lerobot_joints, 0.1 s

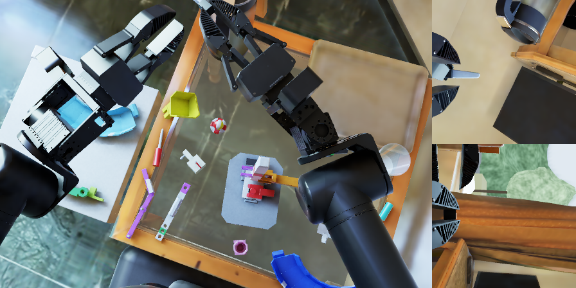R joints -19 -14 46 -78 -19 -20 20, 475 123 438, 50 86 14, 86 -51 6, 13. L joints 23 23 1 -114 133 19 3, 447 178 429, 89 -45 1, 17 36 92, 28. Camera 172 16 1086, 18 6 -98, 31 -95 0
{"right_j1.pos": -18.6, "right_j2.pos": -14.0, "right_j3.pos": 45.9, "right_j4.pos": -78.2, "right_j5.pos": -19.4, "right_j6.pos": -20.0, "right_j7.pos": 20.1, "right_grip.pos": 14, "left_j1.pos": 22.9, "left_j2.pos": 22.6, "left_j3.pos": 0.5, "left_j4.pos": -114.2, "left_j5.pos": 132.6, "left_j6.pos": 19.1, "left_j7.pos": 2.6, "left_grip.pos": 30}

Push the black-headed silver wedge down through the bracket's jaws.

{"right_j1.pos": -18.6, "right_j2.pos": -14.0, "right_j3.pos": 45.9, "right_j4.pos": -78.2, "right_j5.pos": -19.4, "right_j6.pos": -20.0, "right_j7.pos": 20.1, "right_grip.pos": 0, "left_j1.pos": 23.7, "left_j2.pos": 22.9, "left_j3.pos": 1.0, "left_j4.pos": -114.5, "left_j5.pos": 132.8, "left_j6.pos": 19.5, "left_j7.pos": 2.3, "left_grip.pos": 31}
